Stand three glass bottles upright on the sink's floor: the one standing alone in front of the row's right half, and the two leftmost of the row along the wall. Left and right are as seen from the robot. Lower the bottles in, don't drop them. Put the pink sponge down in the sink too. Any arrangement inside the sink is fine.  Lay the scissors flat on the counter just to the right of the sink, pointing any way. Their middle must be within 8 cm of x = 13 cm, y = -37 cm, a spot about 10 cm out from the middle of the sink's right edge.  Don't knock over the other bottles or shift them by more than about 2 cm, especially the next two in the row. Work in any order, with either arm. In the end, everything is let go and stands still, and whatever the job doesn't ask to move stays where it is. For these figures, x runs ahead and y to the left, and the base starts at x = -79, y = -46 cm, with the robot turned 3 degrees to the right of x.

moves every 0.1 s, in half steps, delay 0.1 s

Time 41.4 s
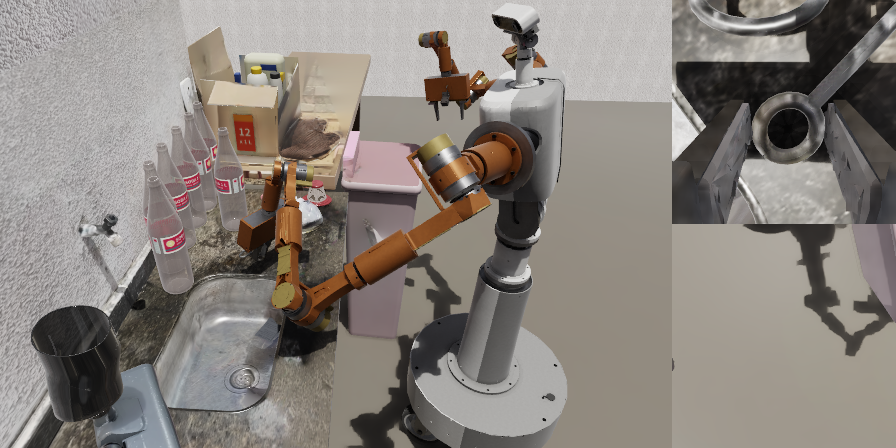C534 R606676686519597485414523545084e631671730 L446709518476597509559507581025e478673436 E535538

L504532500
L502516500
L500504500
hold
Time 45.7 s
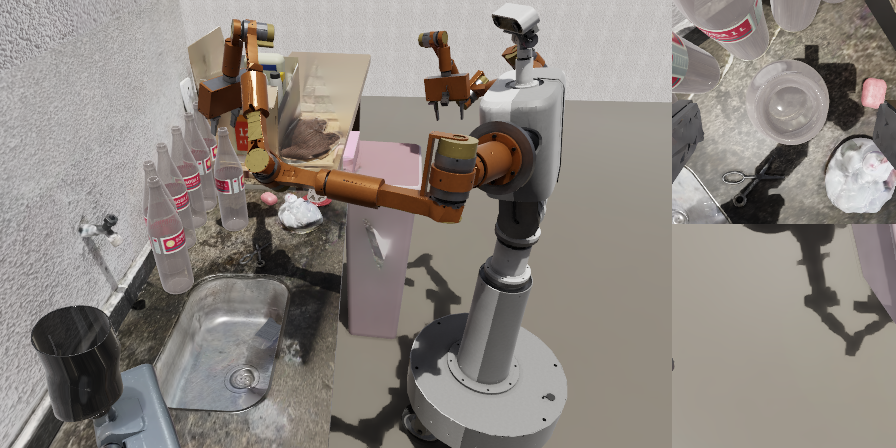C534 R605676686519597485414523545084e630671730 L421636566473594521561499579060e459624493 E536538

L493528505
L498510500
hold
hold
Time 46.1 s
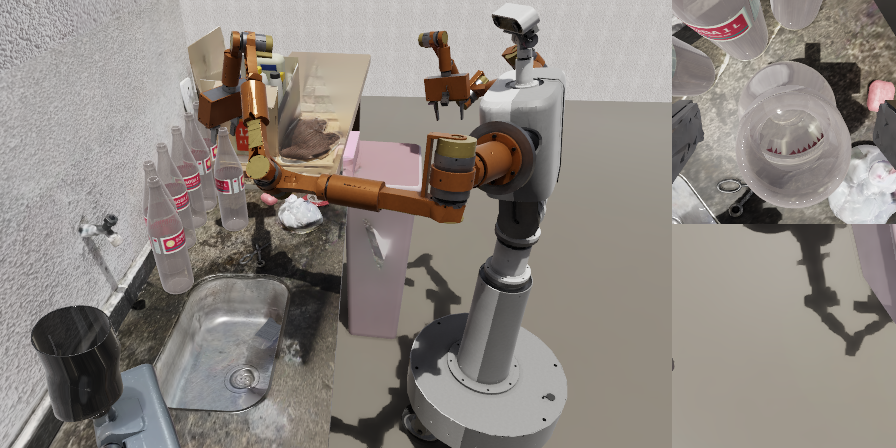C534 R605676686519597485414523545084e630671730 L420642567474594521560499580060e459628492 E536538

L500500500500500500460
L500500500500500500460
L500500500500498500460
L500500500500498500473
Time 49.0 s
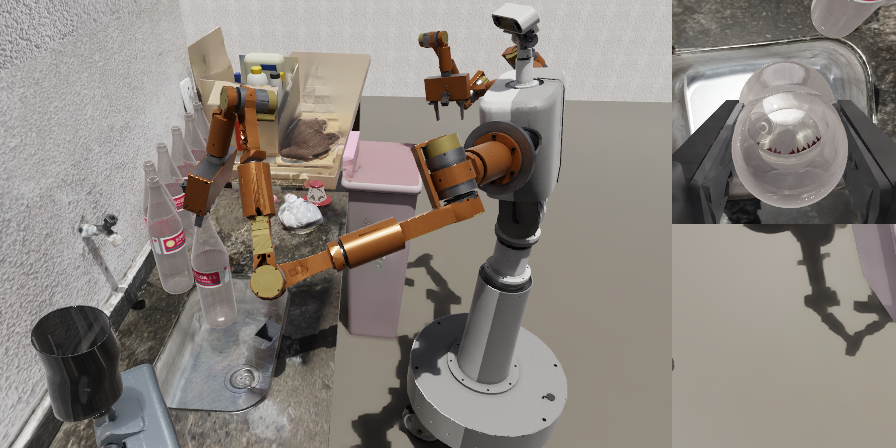C534 R606676686519597485414523545084e631671730 L427647467467594506514499599028e471645417 E535538

L492550380500482500490
L492550382500482500490
L490552382498482498490
L491554394498486498490
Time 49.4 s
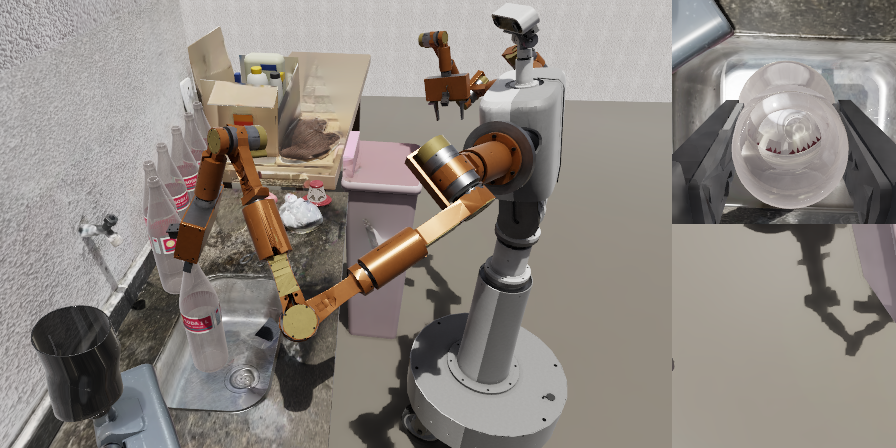C534 R606676686519597485414523545084e630671730 L425658442467594501501499600028e486650398 E536538

L493556408500490500490
L497568443500494500490
L497576471
L501562490
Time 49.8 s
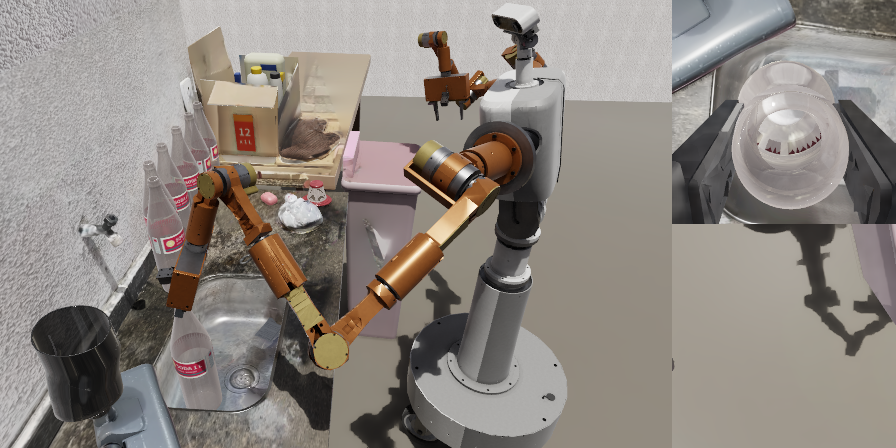C534 R605676686519597485414523545084e630671730 L424671426467594498495500600028e498657391 E536538

L500542498
L500528502
L500524502
L500514500
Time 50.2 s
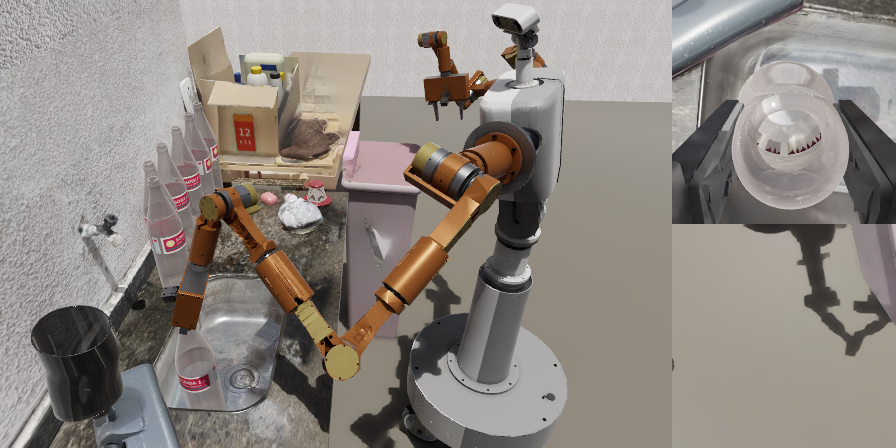C534 R605676686519597485414523545084e630671730 L424679425467595499494500600028e502663391 E536538

L500504500
hold
hold
L498500500500500500540
L498500500500500500540
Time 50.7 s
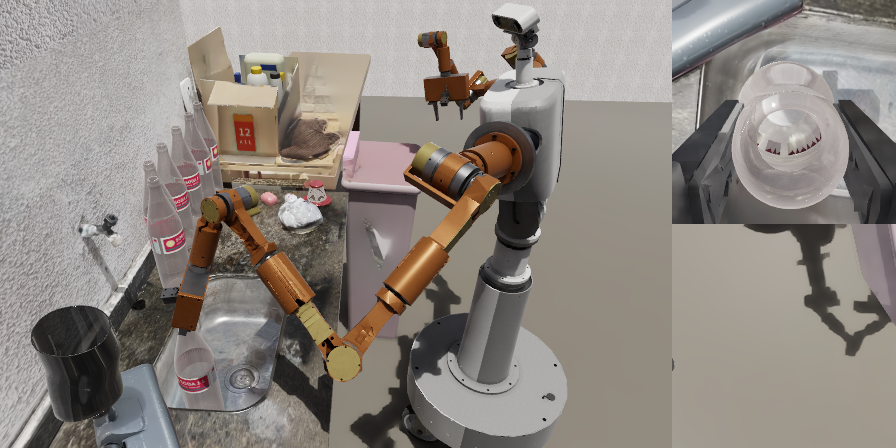C534 R605676686519597485414523545084e630671730 L423680425466594499494499600033e503663391 E536538

L500500502500500500531
L500500502500500500506
hold
hold
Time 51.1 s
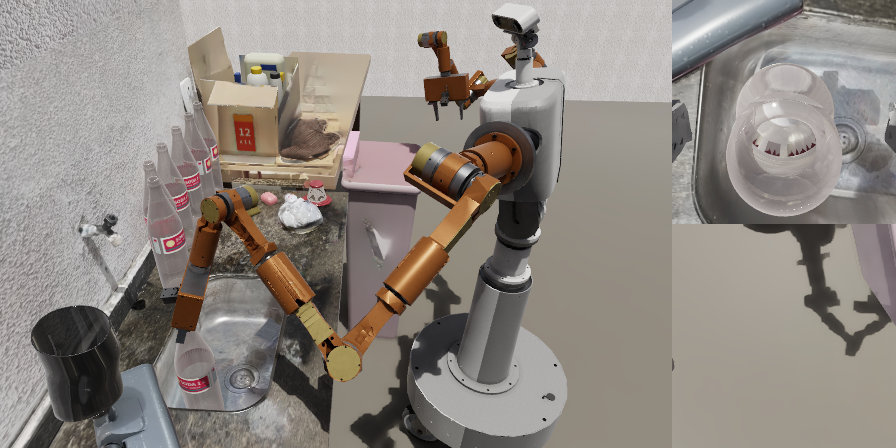C534 R605676686519597485414523545084e630671730 L423680425466594499494499600069e502663391 E536538

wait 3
L500480500
L500462500
L499436508
L500420516
L503436541500502500500
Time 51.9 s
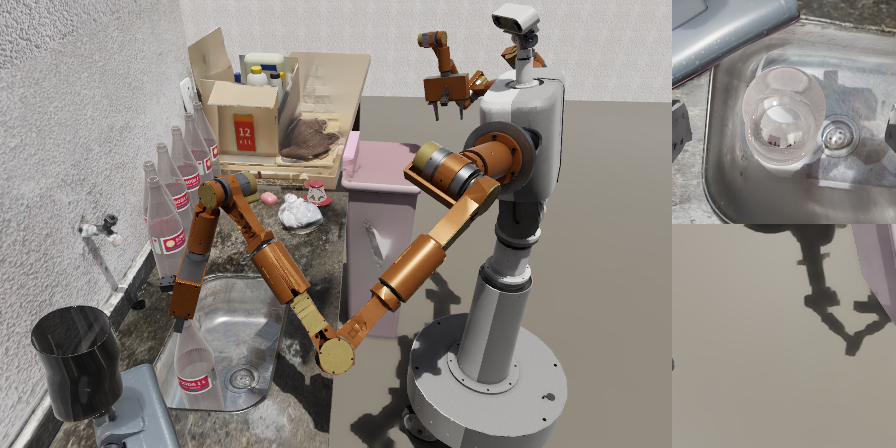C534 R605676686519597485414523545084e630671730 L424670426467594498495500600069e498658391 E536538

L506460563500504500500
L510490594500508500500
L514510615500510498500
L513516623500512498500
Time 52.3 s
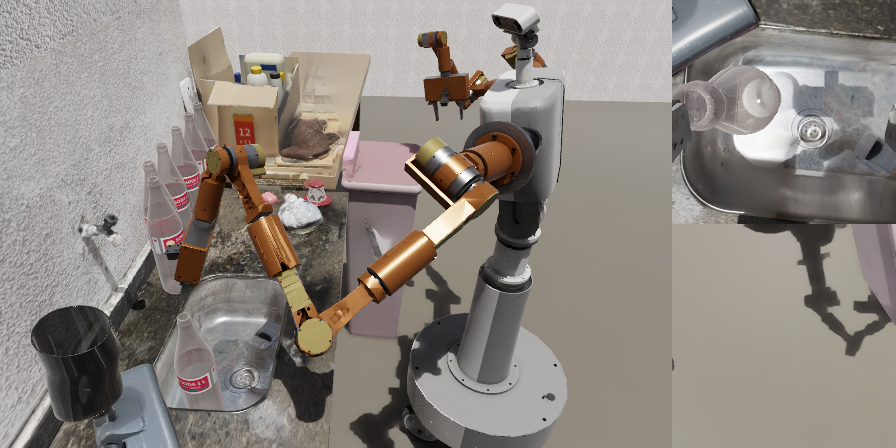C534 R605676686519597485414523545084e630671730 L425664441467594499498500600069e489652396 E536538

L514520629500514498500
L514522631500516498500
L514520629498518498500
L516520629498518498500
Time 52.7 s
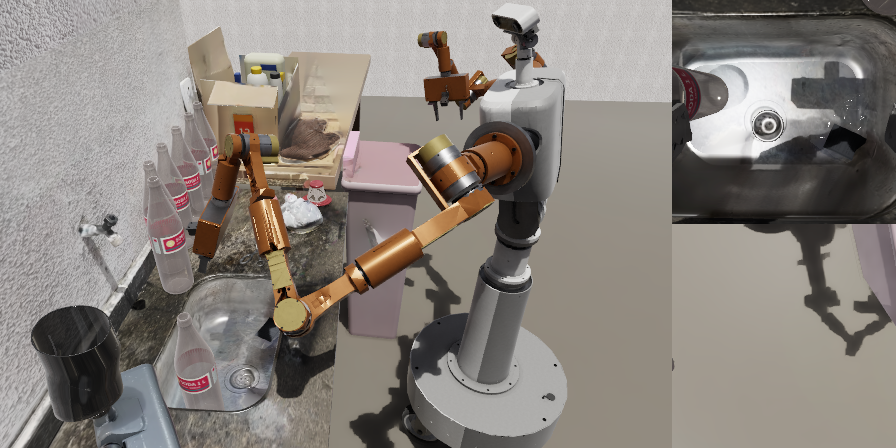C534 R605676686519597485414523545084e630671730 L428669467469595502508501600069e479655411 E536538

L516520631500518498500
L516520631500518496500
L516520629500518496500
L516520629500518496500
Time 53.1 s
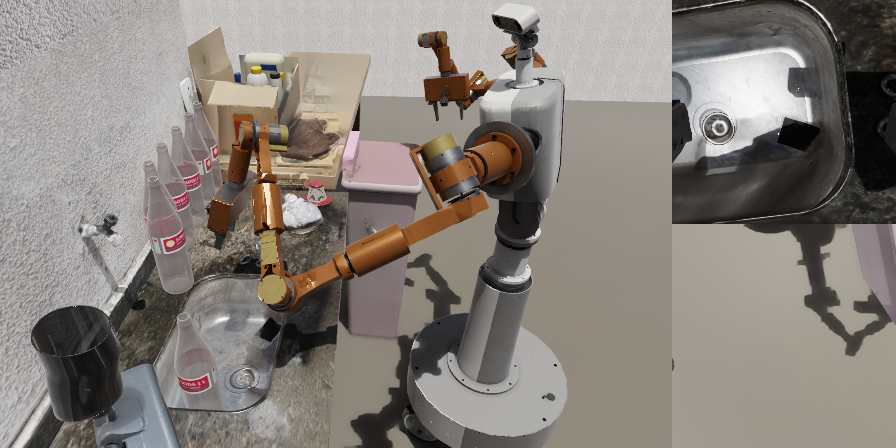C534 R605676686519597485414523545084e630671730 L432674494472596505521501598069e471658430 E536538

L516520629498518498500
L516520631498520498500
L516520631500520496500
L516520631500518496500
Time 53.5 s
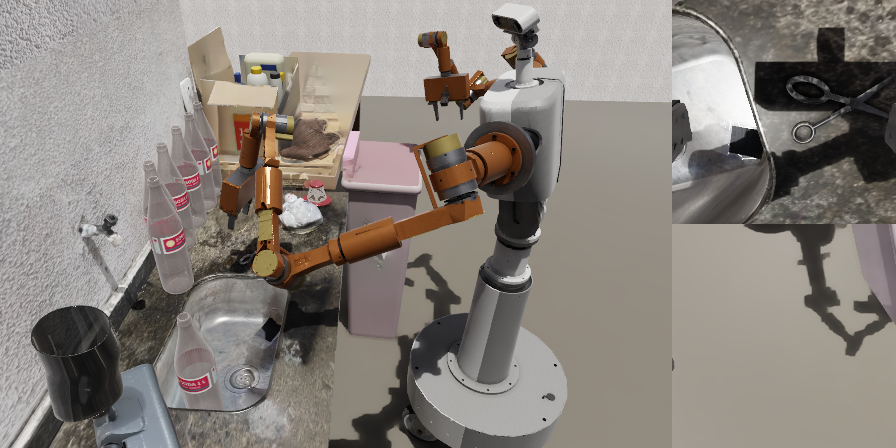C534 R605676686519597485414523545084e630671730 L435678521475597508534501594069e466660452 E536538

L518520629499518496500
L518518629499518496500
L516518631500518498500
L516518629500518498500
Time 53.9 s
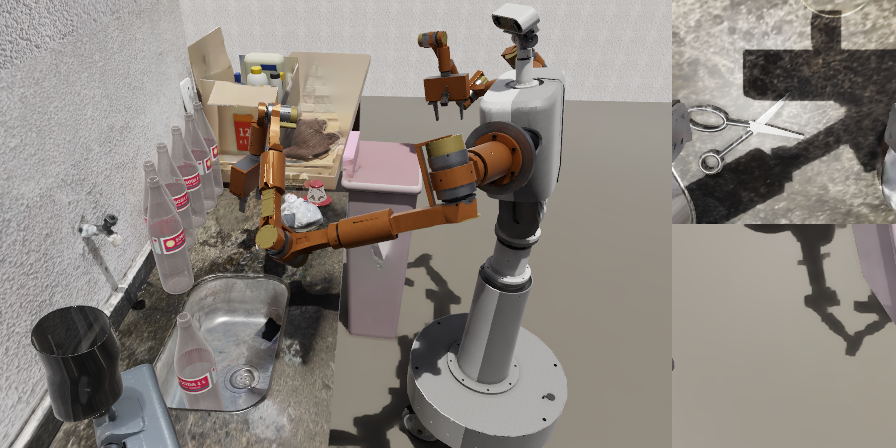C534 R605676686519597485414523545084e630671730 L438683548480597510546500589069e466659473 E536538

L518518629499516496500
L518516631498514498500
L518516631500514498500
L517516623500512498500
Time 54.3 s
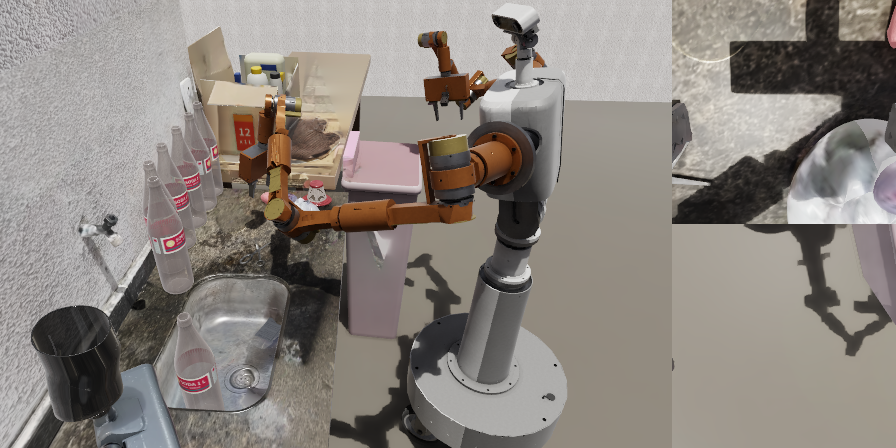C534 R605676686519597485414523545084e630671730 L442687575483598511555500583069e469655494 E536538

L516514615500510498500
L513510586500506500500
L510506562
L504502531
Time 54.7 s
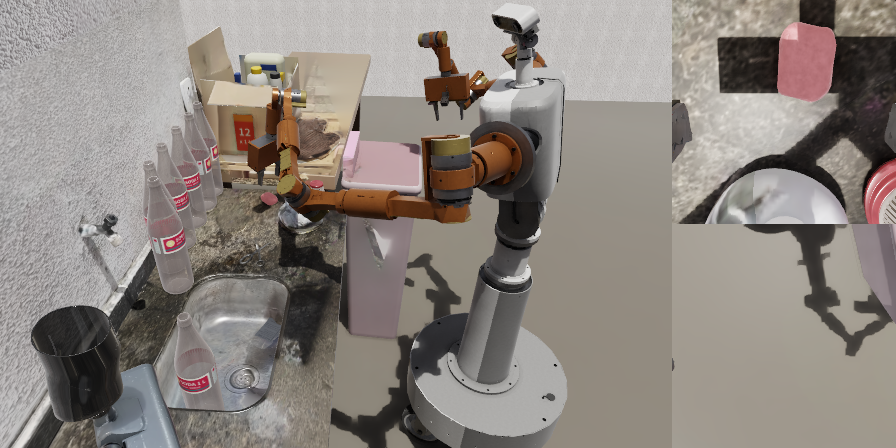C534 R605676686519597485414523545084e630671730 L445690596485598512560499580069e474651511 E536538

L501498508
hold
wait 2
L498516502500504498500
L494532501500506498500
